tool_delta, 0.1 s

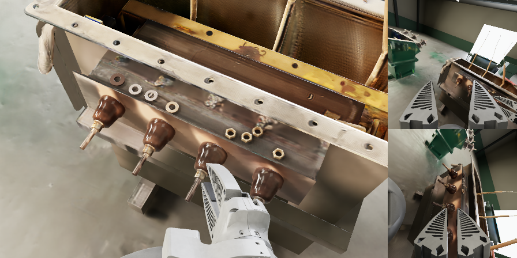R 28 596 230, -17 58 80, 19 -77 60, 28. L -289 457 135, 9 37 92, 95 -32 4, 119. Camera 1433, 0 88 47, 100 0 0

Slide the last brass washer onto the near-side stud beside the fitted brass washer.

R514512513501499520501 L500500500500500500499
